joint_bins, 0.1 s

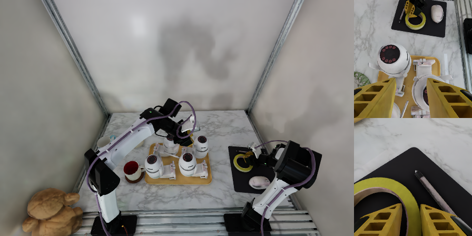R joints -38 108 53 -25 -50 -79, 329 -408 26, 56 52 -64, 68 -73 1, 22. L joints -40 107 111 -60 30 38, 292 -62 274, 3 -70 -71, -100 -4 1, 35. Camera -116 -2 841, 69 1 -72, -1 -100 -2

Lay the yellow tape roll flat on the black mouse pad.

128 128 128 128 128 128 0 128 128 127 128 128 128 98
